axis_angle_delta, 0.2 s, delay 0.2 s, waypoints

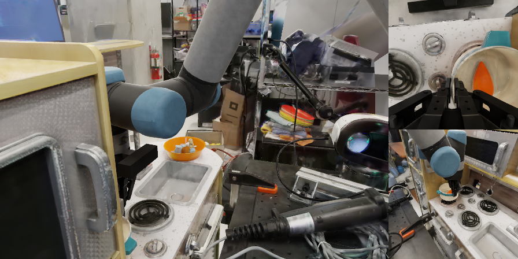R 554 13 103, 0 0 -100, 2 100 0, 5. Camera 224 410 483, 35 -87 -36, -93 -37 0

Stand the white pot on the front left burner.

position: 0.0 0.6 -0.1; rotation: -0.01 -0.02 1.00 1.6; gripper: 0.0
